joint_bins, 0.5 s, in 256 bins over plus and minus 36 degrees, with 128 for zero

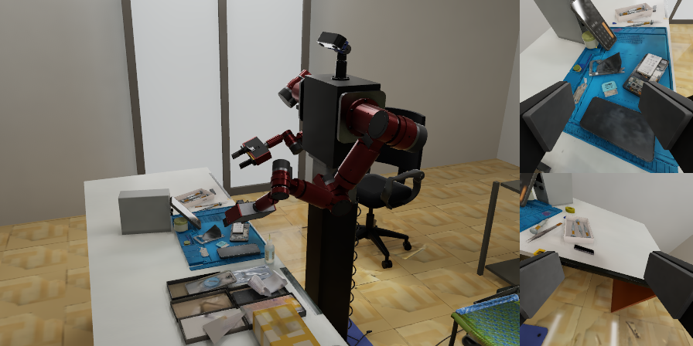R joints 52 -91 77 115 -49 -15 -153, 287 -433 121, 92 1 -39, 12 -95 27, 78. L joints -112 -108 89 -98 -29 94 65, 508 212 127, 32 -72 -61, -94 -30 -13, 62. Camera 953 1673 862, -33 -88 -34, -94 35 0

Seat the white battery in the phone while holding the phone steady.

128 128 128 128 128 128 128 255 140 148 190 160 108 94 102 203
